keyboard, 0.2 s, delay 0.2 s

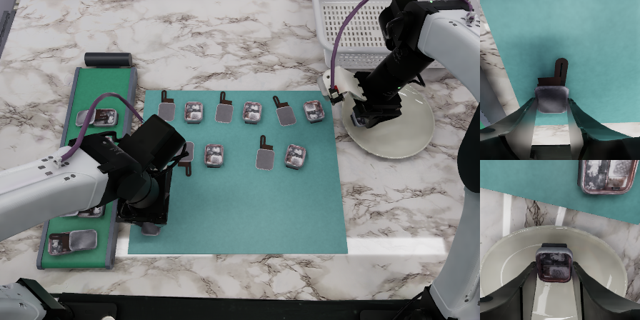R 255 665 387, -34 93 -11, -25 2 97, 38. L -156 685 182, 1 99 16, 100 0 -4, 34. Camera 704, 1 92 40, 100 -1 0

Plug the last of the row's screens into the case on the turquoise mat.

R> a14 r11 s7 k1 e5 l1 x10 L> a18 r13 w19 i4 q1 x11
